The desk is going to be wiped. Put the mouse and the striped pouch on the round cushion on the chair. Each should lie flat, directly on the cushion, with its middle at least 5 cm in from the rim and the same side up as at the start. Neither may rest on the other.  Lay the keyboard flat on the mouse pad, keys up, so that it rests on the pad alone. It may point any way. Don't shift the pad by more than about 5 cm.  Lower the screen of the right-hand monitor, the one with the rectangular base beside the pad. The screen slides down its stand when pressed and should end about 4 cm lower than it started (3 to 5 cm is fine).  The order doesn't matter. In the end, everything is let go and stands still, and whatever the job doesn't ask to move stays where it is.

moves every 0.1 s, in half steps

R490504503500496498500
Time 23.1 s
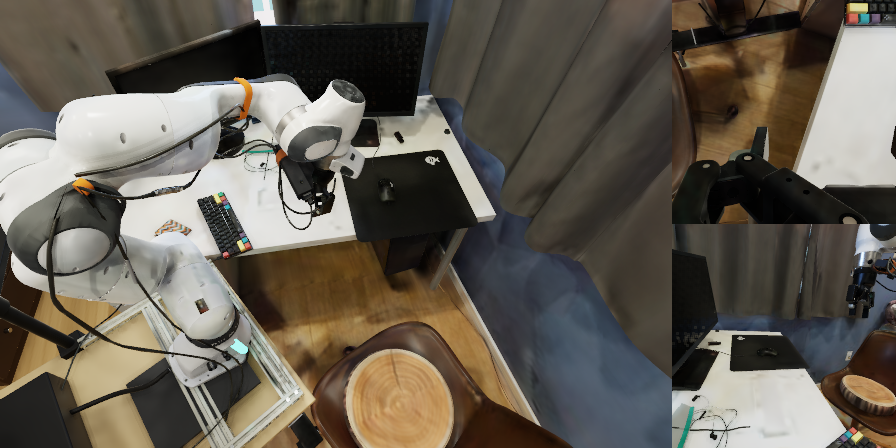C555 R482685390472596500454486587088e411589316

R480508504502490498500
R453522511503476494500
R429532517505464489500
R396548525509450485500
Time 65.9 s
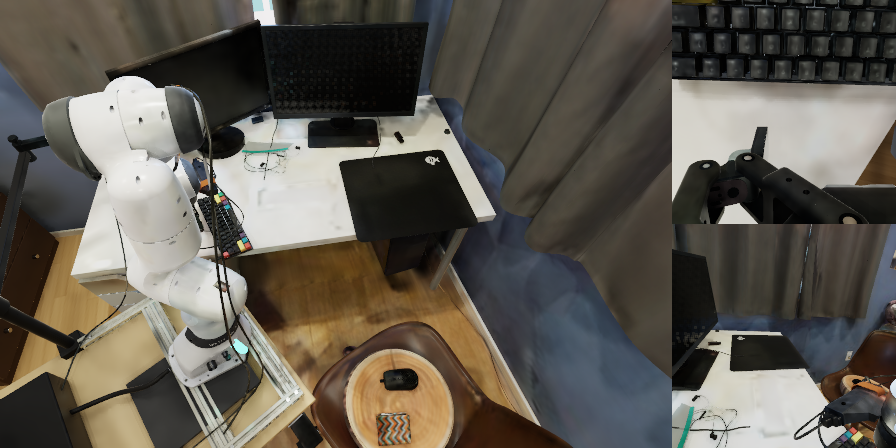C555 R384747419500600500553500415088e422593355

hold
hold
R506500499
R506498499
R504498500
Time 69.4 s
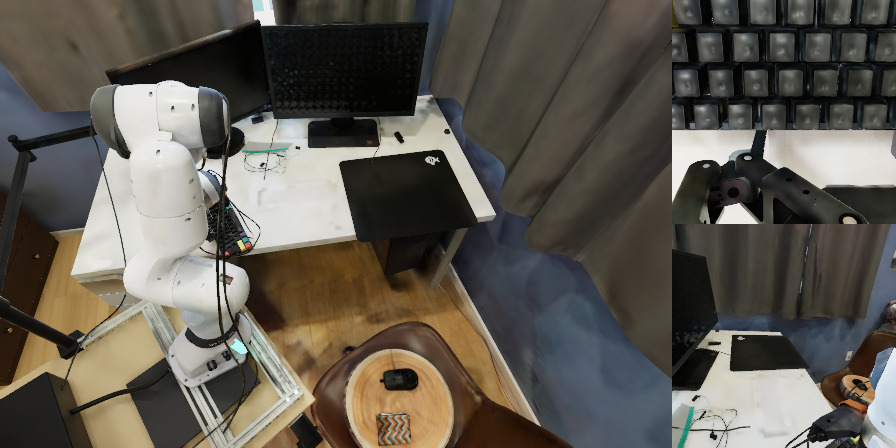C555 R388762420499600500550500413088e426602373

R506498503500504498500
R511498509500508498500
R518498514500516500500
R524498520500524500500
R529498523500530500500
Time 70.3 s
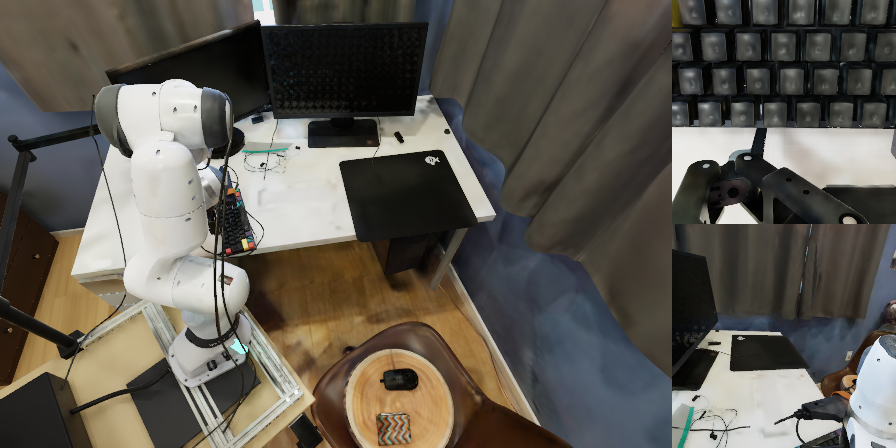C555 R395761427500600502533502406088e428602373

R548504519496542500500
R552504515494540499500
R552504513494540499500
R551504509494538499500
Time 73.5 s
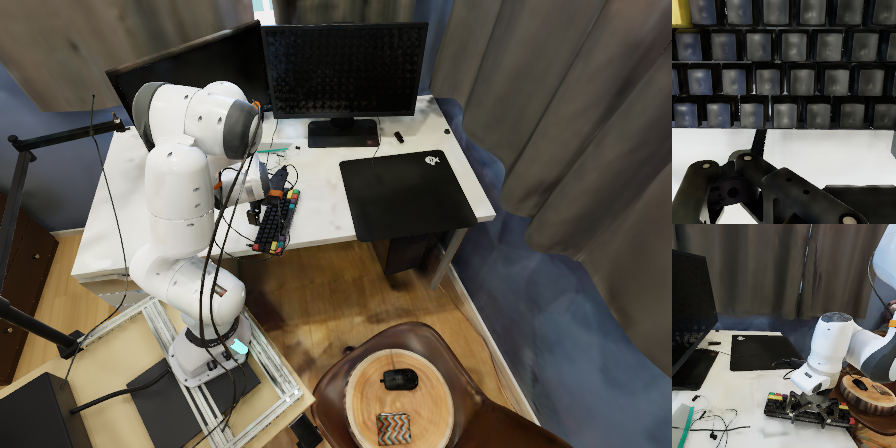C555 R434762437501600503483503401088e442604372

R553504470492504501500
R555502466492494501500
R554502462492486503500
R552502458494480503500
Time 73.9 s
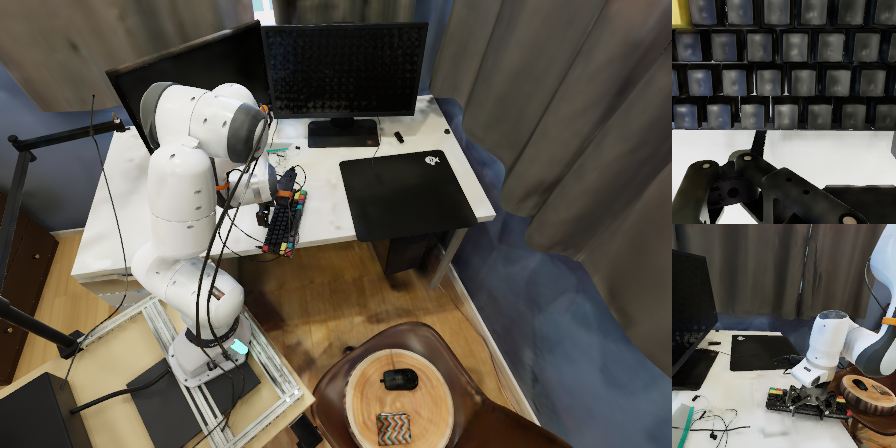C555 R442762435501600502487502401088e445604371

R550500457494474503500
R550500455494470501500
R546498457494468501500
R546496459496466500500
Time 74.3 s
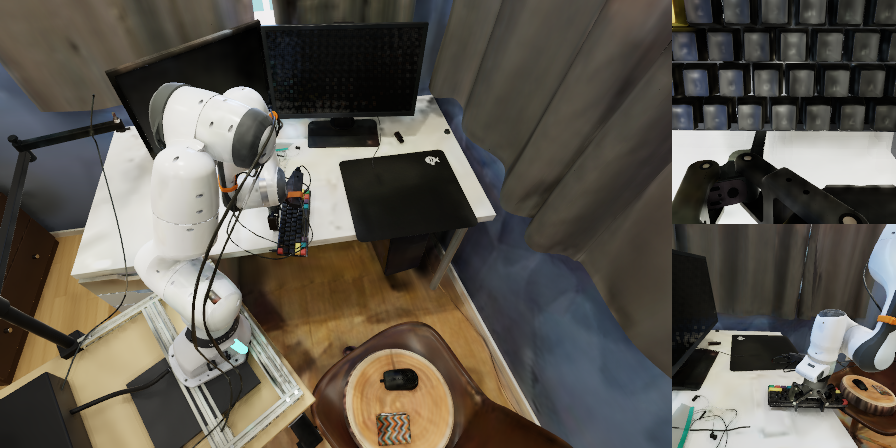C555 R449763432500600501502501400088e448604369

R548496461496466500500
R551494465496464500500
R551494469496464500500
R549494471496464500500
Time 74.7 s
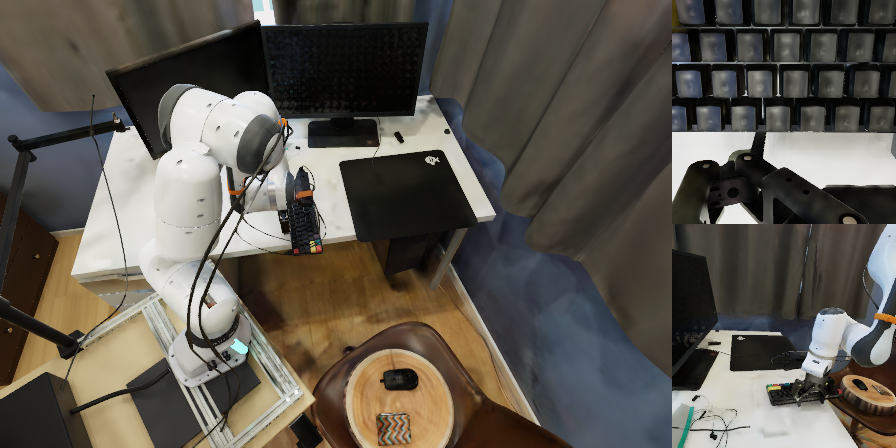C555 R457763429500600501520501402088e452604366

R542494476496470500500
R532494481496476500500
R500500500500500500500
R500500500500500500500
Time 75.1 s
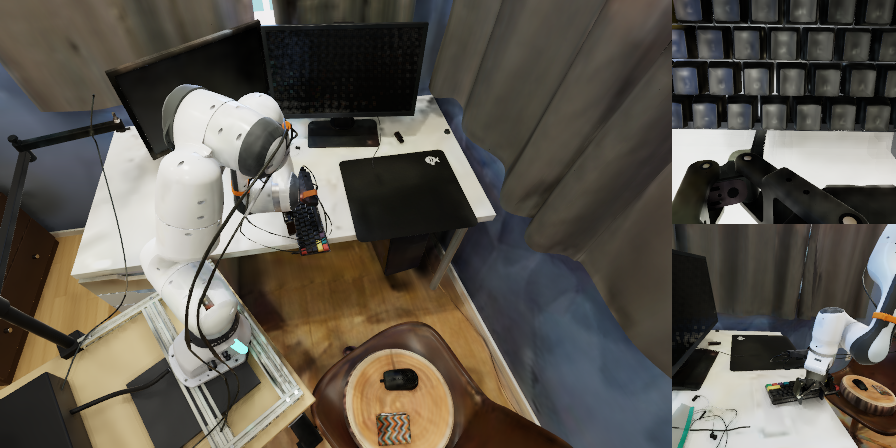C555 R459763428500600501527501404088e454604365

R494500503
R494500503
R494500503
R482494500
R472490497
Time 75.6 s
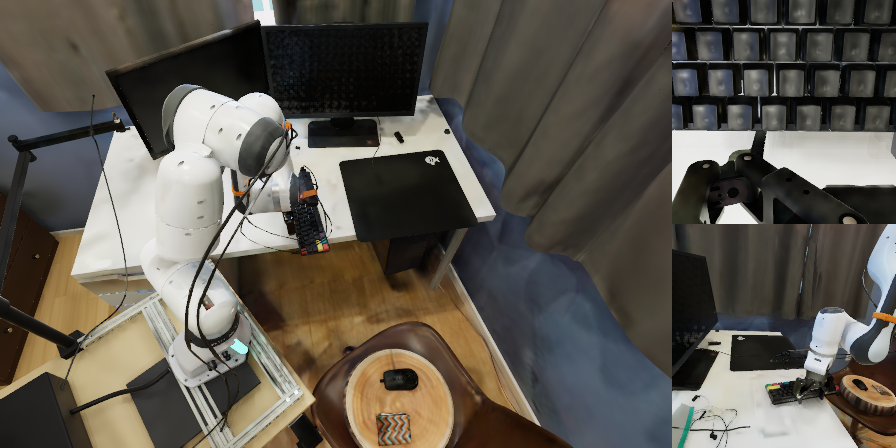C555 R459763428500600501526501404088e453603365

R467464495
R467438493
R476414486500508502500
R489398473496512502500
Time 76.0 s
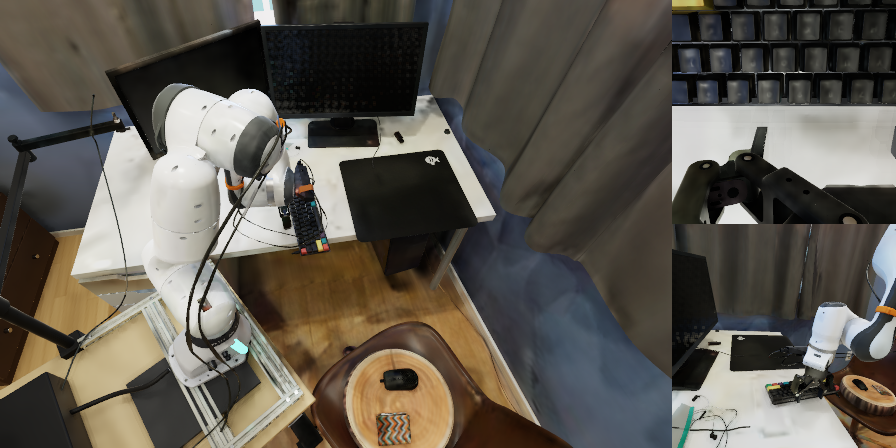C555 R456757431498600504524504403088e450601361

R505400453497532506500
R516410438497552512500
R524430425498574520500
R528446419496586524500
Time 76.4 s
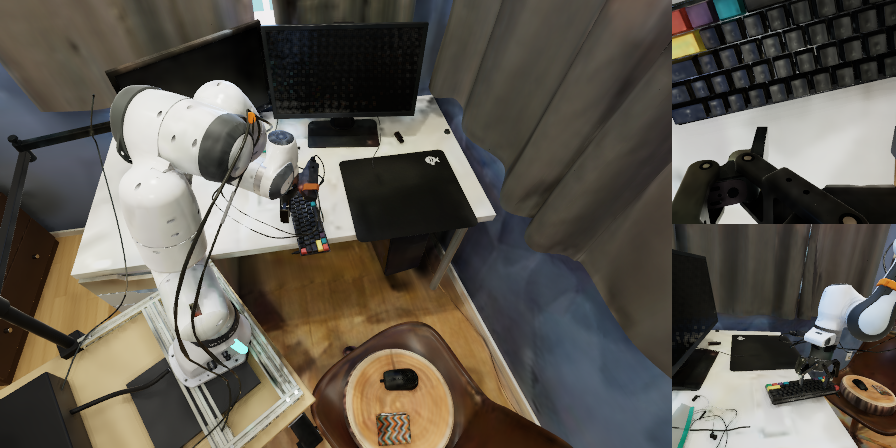C555 R460744428491599507494506400088e441594351

R528462419499594528500
R524470425499596530500
R521476429501598530500
R521478431501598532500
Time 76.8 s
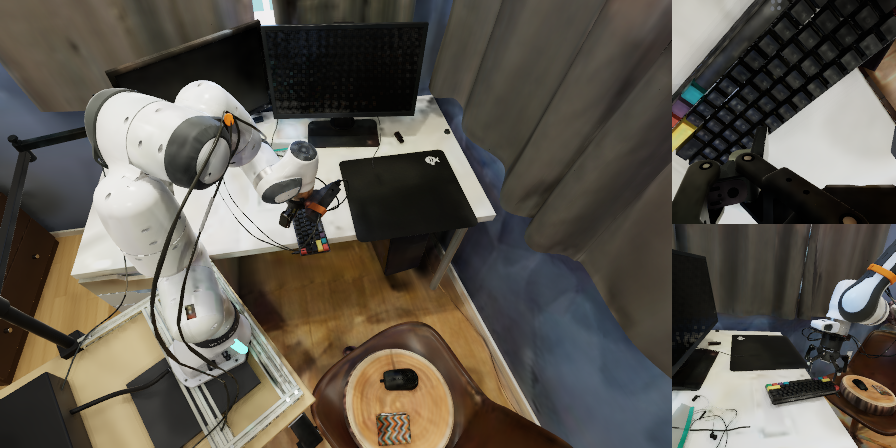C555 R467740419482597516445503416088e436591346

R521480433500600536500
R522480435500600540500
R520482440499598546500
R518482442501596550500
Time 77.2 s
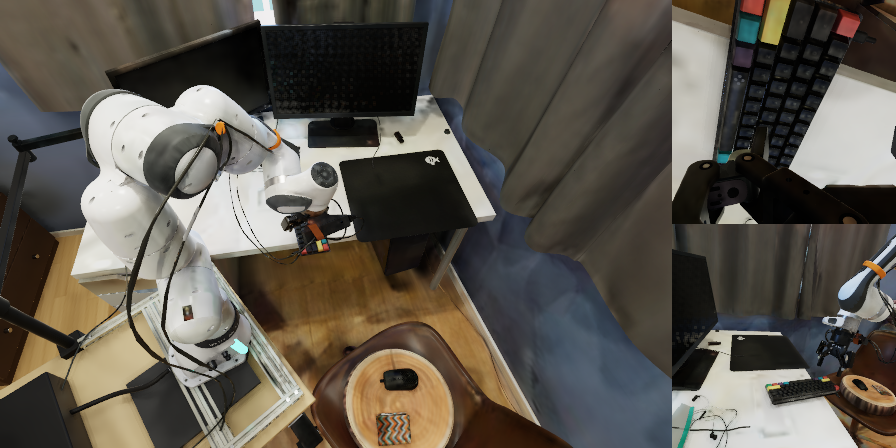C555 R473739411474593527412489454088e434590342

R517484448502590554500
R515486454504584556500
R514490458504578558500
R512492465506572562500
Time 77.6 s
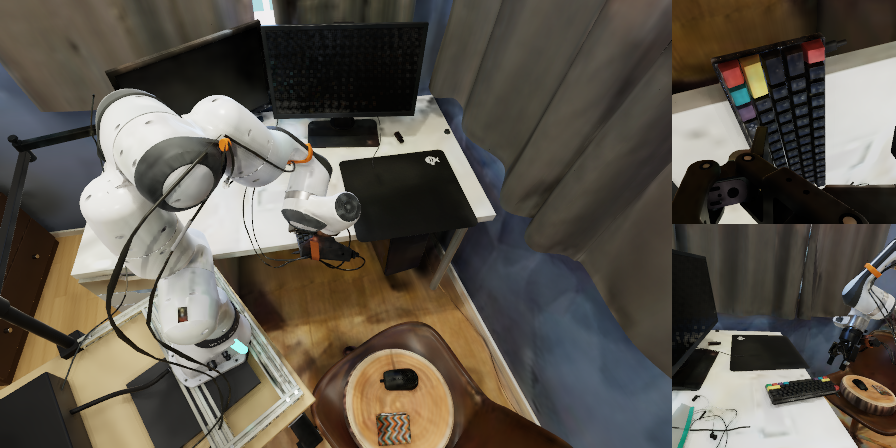C555 R478738403467586538406469490088e437590340

R513498471509568567500
R518500476511566571500
R524506481516562575500
R527510485518560577500
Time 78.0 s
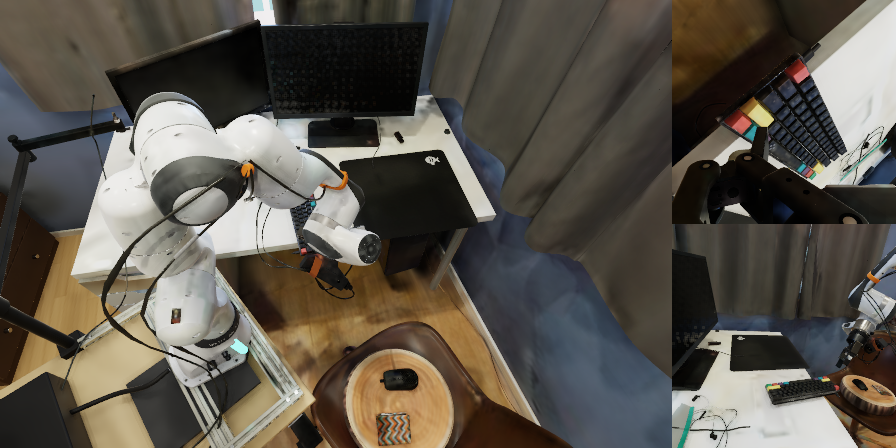C555 R482738394456571555425437521088e449593337

R529518489522556578500
R529524493524554580500
R530534497530548577496
R530544501534544577500
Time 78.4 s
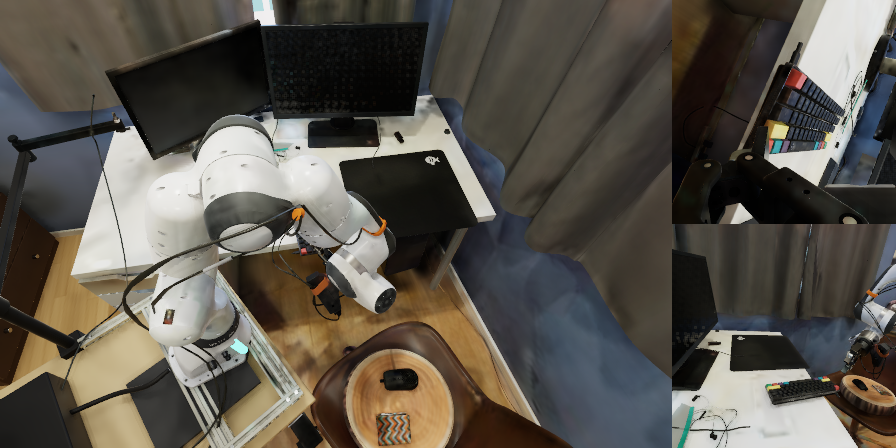C555 R486742388450548572459414530085e469602332

R527560507541536570488
R526574513549530565492
R522576522549520551489
R519574526550514539495
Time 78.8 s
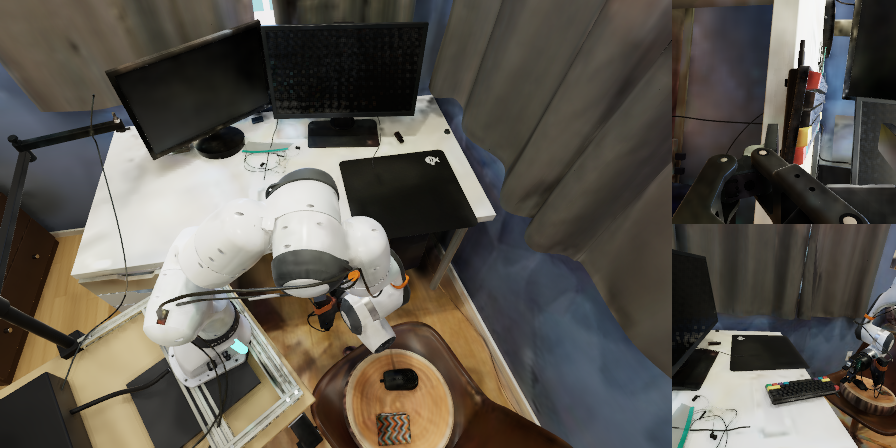C555 R488753386450520584490402517072e491623325

R515554527543508526494
R513532525534504517500
R512506521525502509500
R514486517519502504500
